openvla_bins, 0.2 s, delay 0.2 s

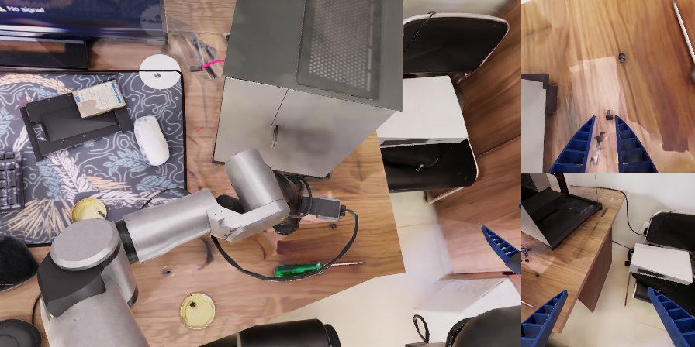R 484 94 759, -46 -54 70, 88 -37 29, 102. L 85 82 876, 33 20 92, -11 98 -17, 24. Camera 866, 16 -29 -94

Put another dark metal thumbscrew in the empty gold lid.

128 128 128 128 128 128 255 127 129 132 128 128 128 61
